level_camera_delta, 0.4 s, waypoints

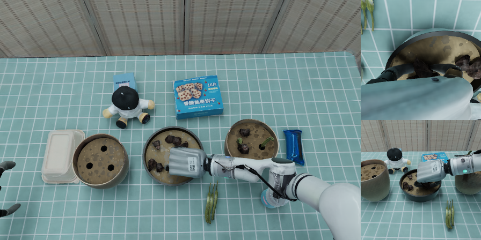R 2 821 194, -1 97 24, -100 0 -3, 23, tips 1 105 119, -9 128 143, -13 84 77, -31 89 70, -47 89 61. L -440 687 101, 35 81 47, -6 -48 87, 96, tips -1 70 144, 10 156 152, 17 85 87, 30 82 75, 47 84 65. Camera 861, -1 92 39, 100 1 0

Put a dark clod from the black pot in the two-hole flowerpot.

R572376499499512497477l500500500 L500500500500500500501t500500500i500500500
